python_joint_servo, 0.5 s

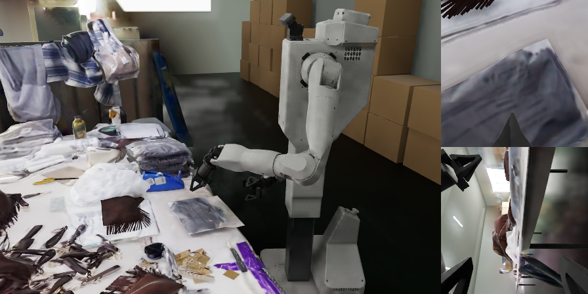R joints 29 -4 12 83 -63 -28 43, 298 18 21, 64 77 1, 0 1 -100, 80. L joints 15 41 -42 -101 78 38 -48, 572 195 131, 56 -3 -83, -5 -100 0, 0. Torso joints -170. Base. Camera 461 1839 940, -1 -94 -34, -100 1 0
right.servo_j([0.513, -0.062, 0.214, 1.453, -1.093, -0.496, 0.749])
right.gripper.move(0.080)
left.servo_j([0.265, 0.714, -0.739, -1.759, 1.361, 0.664, -0.832])
left.gripper.move(0.000)
torso.move(-0.170)
base.move(0.000, 0.000, 0.000)

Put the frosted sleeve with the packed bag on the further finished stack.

base.move(0.007, 0.005, -0.006)
